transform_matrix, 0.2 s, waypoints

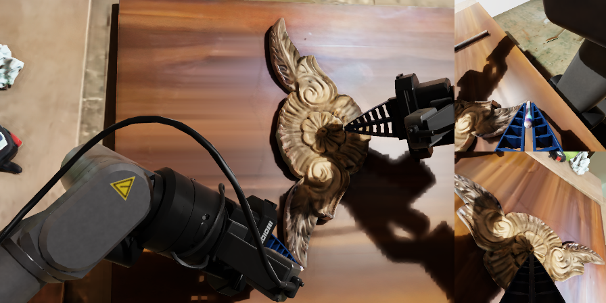R 349 -80 94, 1 74 -68, 87 33 37, 0. L 145 48 127, -31 -81 -50, -87 46 -20, 8. Camera 153 202 719, 24 -13 -96, -3 -99 12
right matrix: -0.499 0.866 0.010 0.349 0.590 0.331 0.736 -0.080 0.634 0.373 -0.677 0.094; gripper: 0.000
left matrix: -0.387 -0.867 -0.314 0.145 -0.372 0.458 -0.807 0.048 0.844 -0.195 -0.500 0.127; gripper: 0.008

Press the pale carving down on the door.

right matrix: -0.504 0.864 0.004 0.350 0.602 0.348 0.719 -0.081 0.620 0.364 -0.695 0.092
left matrix: -0.404 -0.853 -0.331 0.144 -0.369 0.483 -0.794 0.046 0.837 -0.199 -0.510 0.121; gripper: 0.000
